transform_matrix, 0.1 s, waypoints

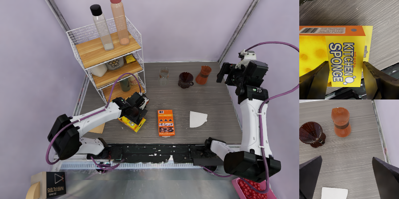R 335 -382 307, 89 -13 -43, -14 -99 0, 86. L 186 122 87, 26 -18 -95, -57 -82 0, 53. Camera -112 15 855, 49 2 -87, -1 -100 -3
right matrix: 0.430 -0.142 0.892 0.335 -0.065 -0.990 -0.126 -0.382 0.901 -0.004 -0.435 0.307; gripper: 0.086
left matrix: 0.779 -0.571 0.258 0.186 -0.543 -0.821 -0.178 0.122 0.313 -0.001 -0.950 0.087; gripper: 0.053

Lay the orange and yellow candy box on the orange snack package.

right matrix: 0.426 -0.140 0.894 0.336 -0.060 -0.990 -0.126 -0.382 0.902 0.000 -0.431 0.307
left matrix: 0.700 -0.673 0.241 0.137 -0.639 -0.740 -0.211 0.090 0.320 -0.006 -0.947 0.103; gripper: 0.050
